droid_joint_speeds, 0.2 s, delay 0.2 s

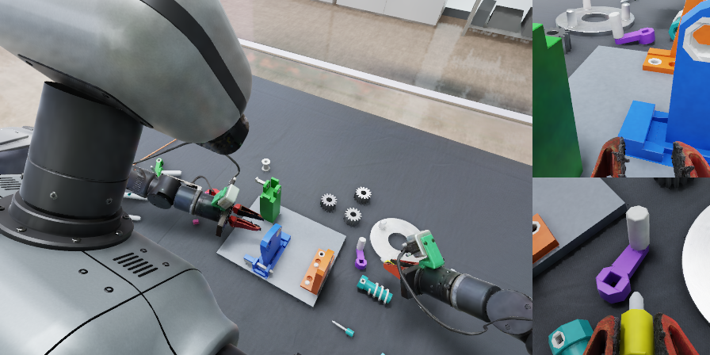R joints 9 107 -66 17 -21 -34, 390 -284 74, 34 70 -63, 79 -57 -22, 13. L joints 6 137 -70 52 -6 -5, 348 28 58, 26 -95 -19, -96 -27 -1, 20. Camera 4 -197 696, 57 33 -76, 50 -87 0

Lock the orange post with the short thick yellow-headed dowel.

[0.27, 0.20, 0.40, -1.29, -0.76, 2.01, 1.00, 0.00, 0.00, 0.00, 0.00, 0.00, 0.00, 0.78]
